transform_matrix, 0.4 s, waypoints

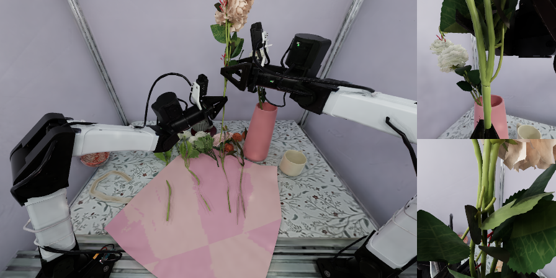R 377 -40 450, 38 92 8, 92 -38 0, 57. L 386 -32 349, 43 -87 26, -88 -46 -7, 2. Camera -91 8 579, 77 2 -64, 2 -100 -1
right matrix: -0.029 0.924 0.382 0.377 -0.077 -0.383 0.920 -0.040 0.997 -0.003 0.082 0.450; gripper: 0.057
left matrix: -0.179 -0.884 0.431 0.386 0.196 -0.461 -0.865 -0.032 0.964 -0.071 0.256 0.349; gripper: 0.002

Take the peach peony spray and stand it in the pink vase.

right matrix: -0.009 0.918 0.396 0.385 -0.067 -0.396 0.916 -0.023 0.998 -0.019 0.065 0.443; gripper: 0.058
left gripper: 0.000
